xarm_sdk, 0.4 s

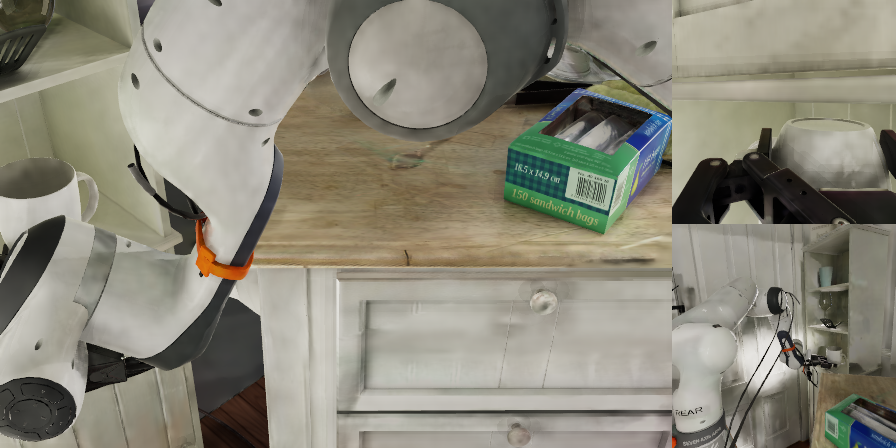R 768 198 -40, 84 -51 -19, 53 85 4, 79. Camera 20 538 485, 54 -63 -55, -76 -65 0
arm.set_servo_cartesian([768.1, 197.6, -40.2, 169.3, 78.6, 137.5])
arm.set_gripper_position(762)

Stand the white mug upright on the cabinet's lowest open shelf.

arm.set_servo_cartesian([770.9, 194.3, -62.6, 182.0, 76.9, 150.6])
arm.set_gripper_position(379)
